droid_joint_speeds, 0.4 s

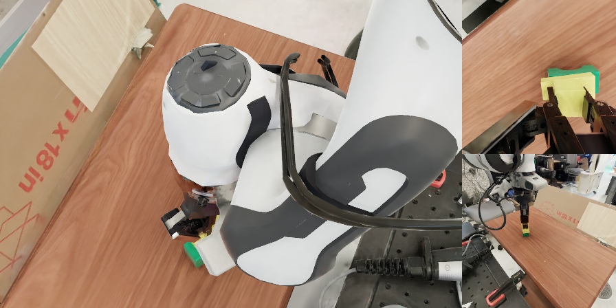R joints 11 26 -3 -133 -2 160 43, 508 80 64, 0 0 -100, 53 85 0, 29. Camera 356 350 863, 20 -41 -89, -90 -44 0

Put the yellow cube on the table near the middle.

[-0.04, -0.03, 0.01, 0.04, -0.01, -0.06, -0.11, 1.00]
